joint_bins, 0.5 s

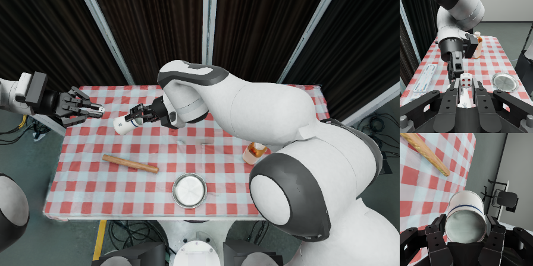R joints -4 34 33 -110 69 132 87, 526 186 181, -14 89 -44, -22 40 89, 56. L joints -15 15 45 -117 -61 79 95, 501 270 297, 0 -91 -42, -100 0 0, 16. Camera 167 -45 893, 39 -1 -92, -2 -100 0

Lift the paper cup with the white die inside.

95 144 145 115 176 85 85 168 128 128 128 128 128 128 128 1
